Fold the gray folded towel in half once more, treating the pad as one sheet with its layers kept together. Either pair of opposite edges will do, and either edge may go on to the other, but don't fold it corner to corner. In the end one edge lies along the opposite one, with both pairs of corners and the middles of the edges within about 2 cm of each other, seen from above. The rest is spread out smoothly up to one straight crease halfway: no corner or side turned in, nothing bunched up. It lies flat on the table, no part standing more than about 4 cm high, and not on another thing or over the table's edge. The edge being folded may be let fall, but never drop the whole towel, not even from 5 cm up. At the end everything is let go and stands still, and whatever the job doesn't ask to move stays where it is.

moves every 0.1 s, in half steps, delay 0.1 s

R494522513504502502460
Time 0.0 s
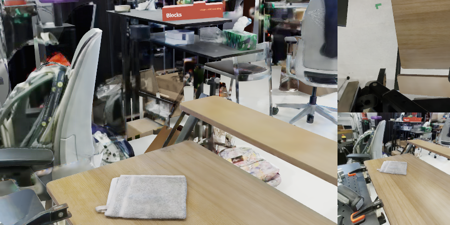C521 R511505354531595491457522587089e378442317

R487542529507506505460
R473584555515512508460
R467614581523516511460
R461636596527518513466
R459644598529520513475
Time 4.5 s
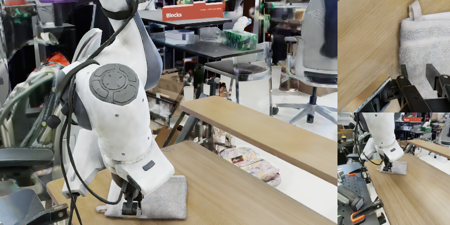C521 R484613410503589546505454588034e435459355

R511516491
R509516495
R504516498
R504516498
R504516498
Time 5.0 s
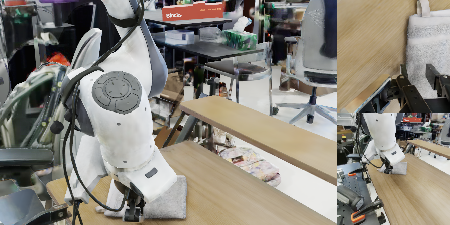C521 R485616409503589546505454589034e437461355

R504514498
R504516498
R502520498
R500500500
hold
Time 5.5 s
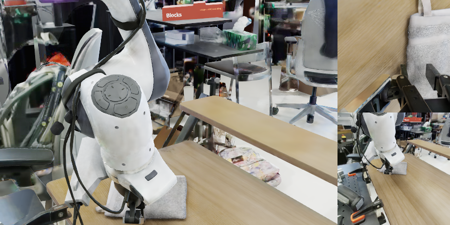C521 R485617409504588547505453588034e438462355

hold
hold
R500502500500500500466
R500502500500500500466
R500506500500500500469
R500508500500500500478
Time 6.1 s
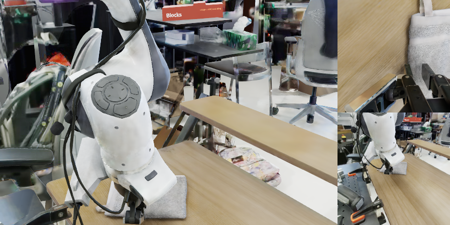C521 R485617409504588547505453588013e438462355

R500506502500500500487
R500504502500500500491
R500502502500500500491
R500502502500500500491
R500484504494498501491
R499466506486498502491
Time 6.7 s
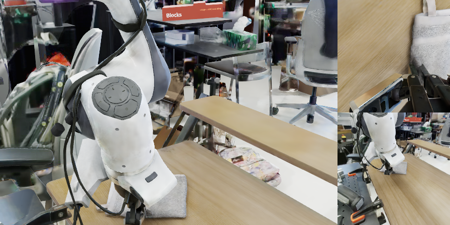C521 R486617409503589546505454588009e437462356

R501446512477500503491
R496440516478502501491
R490426519476504499491
R483432510480504500491
R482428514476506501491
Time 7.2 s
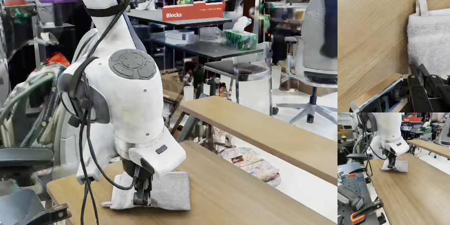C521 R488612413502593536503464593009e433460358

R481438512478506501491
R479430526473506505491
R474444519479506508491
R477442542471506509491
R483442562465506508491
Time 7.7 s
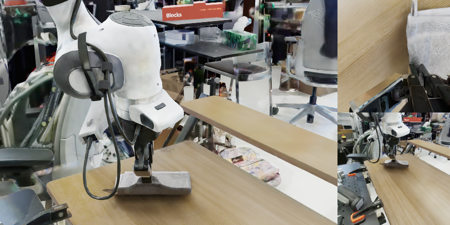C521 R488601420503598519503481598009e421456363

R490456587457506509491
R496472604453506507491
R506508605449506506491
R515538600445506504491
R522566587445506502491
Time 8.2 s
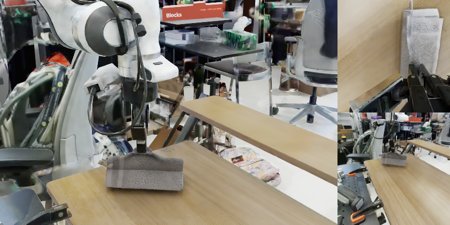C521 R485594437499600498503502600009e416460371

R525582577446506500491
R525588561450504500491
R525586549452504498491
R522576533458504499491
R519566524464504500491
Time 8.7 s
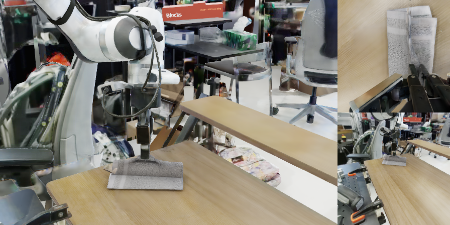C521 R486608451498595468503532595009e419484391

R517552506474506499491
R517536496482506500491
R515512492488506501491
R513494489492506501491
R511486489494506501491
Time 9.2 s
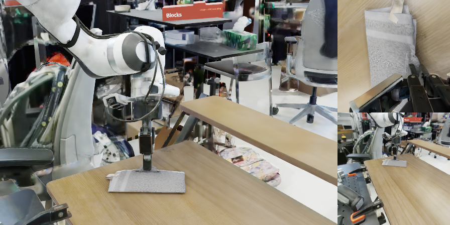C521 R487616454499592460503540592009e422498397

R508486487494506501491
R504490486496506502491
R499498492
R496502496
R494504499
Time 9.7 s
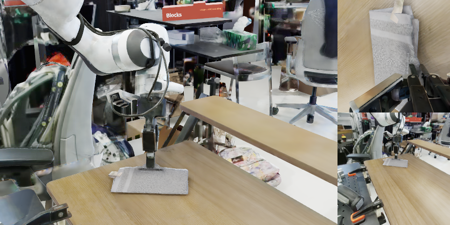C521 R489614452498591458505542591009e423498396

R494504501
R496502502
hold
hold
hold
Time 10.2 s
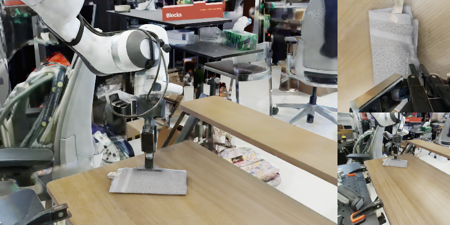C521 R488614452497591458505542591009e423498396

hold
R500498500500500500525
R500498500500500500525
R500490500500500500524
R500484500500500500515
R500456500506500499536
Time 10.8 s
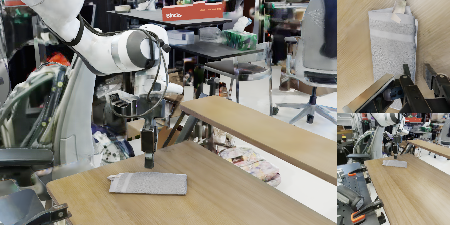C521 R488614452497591458505542591030e423497396

R500432498512500499528
R499390492522500499540
R494360481532500498540
R490358469536498498536
R481366458534496500527
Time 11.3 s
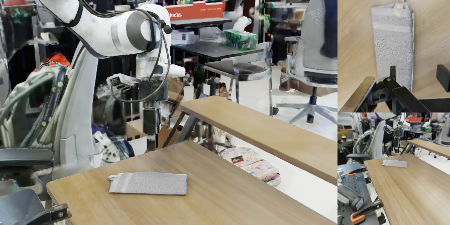C521 R491598455499595469508531595070e422486391

R473410457524494503518
R472454463516494502510
R475488473510492501500
R480508482506492501500
R483510488504492500500
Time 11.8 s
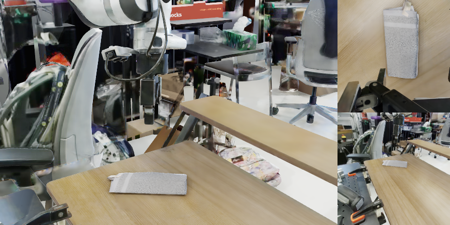C521 R490586451498597477508523597089e419471383

R487506492504494500500
R489500493504496500500
R493498489
R495498489
R499500492
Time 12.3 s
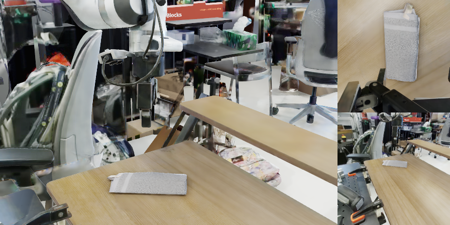C521 R488587450499598479505521598089e418469382

hold
hold
R499504506
R499502506
R501502506
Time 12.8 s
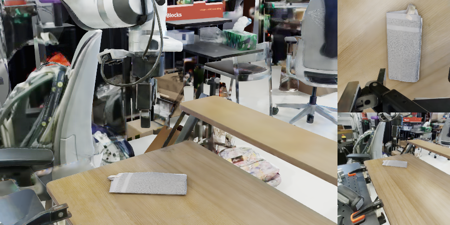C521 R488586449499598479506521598089e417469381

R504502504
R504502502
R504502502
R504502502
R504502504
R504502504
R504502504
R504502504
R504502502
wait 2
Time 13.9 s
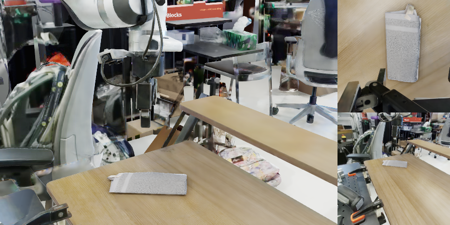C521 R488587450499598480506520598089e417469382

hold
hold
hold
hold
hold
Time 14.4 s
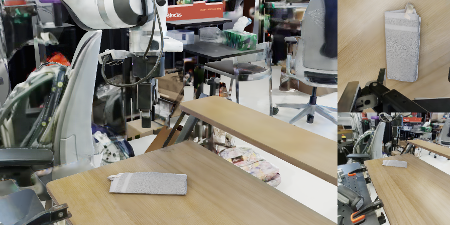C521 R488587450499598480506520598089e417469382

hold
hold
hold
hold
hold
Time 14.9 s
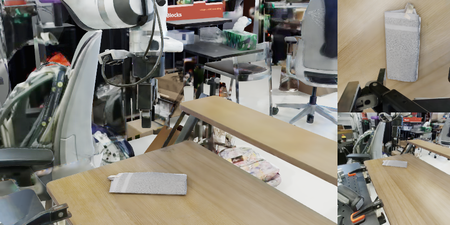C521 R488587450499598480506520598089e417469382

hold
hold
hold
hold
hold
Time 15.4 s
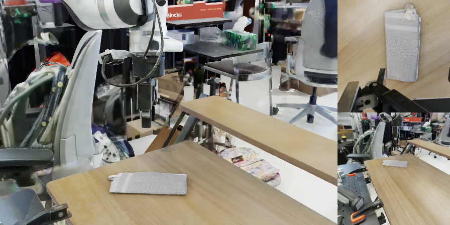C521 R488587450499598480506520598089e417469382

done
